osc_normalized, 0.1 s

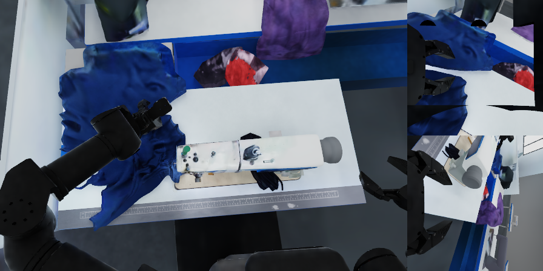R 268 -462 156, 76 28 -59, 37 -93 4, 108. L 544 292 58, 50 0 -87, -77 -46 -44, 62. Camera 240 121 948, 21 -3 -98, -8 -100 1

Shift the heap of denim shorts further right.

[0.000, 0.000, 0.000, 0.000, 0.000, 0.000, -1.00, -0.004, 0.001, -0.015, 0.000, 0.000, 0.000, 0.62]
